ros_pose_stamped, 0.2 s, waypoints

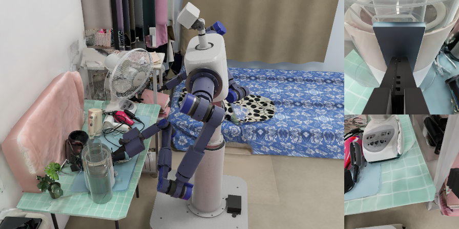R 322 -425 162, 83 6 -56, -9 -97 -23, 82. L 427 283 189, 80 33 -50, 38 -92 0, 0. Base. Camera -64 1635 1388, 13 -82 -56, -99 -15 0
right_pose: {position: {x: 0.3225, y: -0.4250, z: 0.1621}, orientation: {x: -0.877, y: 0.094, z: -0.463, w: 0.082}}
right_gripper: {position: 0.0820}
left_pose: {position: {x: 0.4273, y: 0.2826, z: 0.1886}, orientation: {x: -0.849, y: -0.171, z: -0.491, w: 0.097}}
left_gripper: {position: 0.0000}
base: {forward: 0.0000, left: 0.0000, turn_left: 0.000}

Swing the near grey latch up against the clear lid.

right_pose: {position: {x: 0.3225, y: -0.4247, z: 0.1621}, orientation: {x: -0.878, y: 0.094, z: -0.463, w: 0.082}}
left_pose: {position: {x: 0.4270, y: 0.2846, z: 0.1886}, orientation: {x: -0.850, y: -0.168, z: -0.490, w: 0.099}}
left_gripper: {position: 0.0400}
base: {forward: -0.0001, left: 0.0000, turn_left: 0.000}
